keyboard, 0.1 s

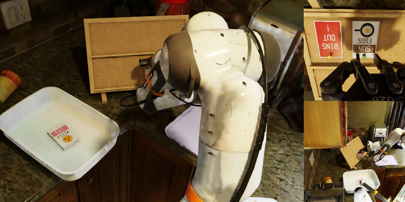R 58 710 982, -18 58 79, -97 0 -23, 36. Camera 837, 5 68 73, 100 -8 0

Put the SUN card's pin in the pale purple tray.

-
